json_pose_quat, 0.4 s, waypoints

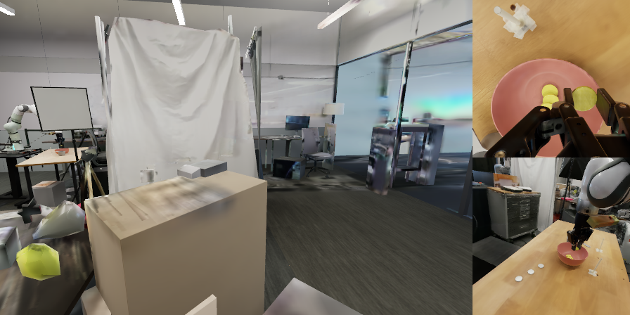R 616 -23 128, 0 -2 -100, 30 95 -2, 27. Camera 2899 -3476 615, 7 98 -20, 100 -7 0
{"arm": {"position": [0.616, -0.023, 0.128], "rotation": [0.003, 0.152, 0.988, -0.008], "gripper": 0.027}}

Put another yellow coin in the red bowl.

{"arm": {"position": [0.651, -0.075, 0.060], "rotation": [0.000, 0.193, 0.981, 0.001], "gripper": 0.000}}
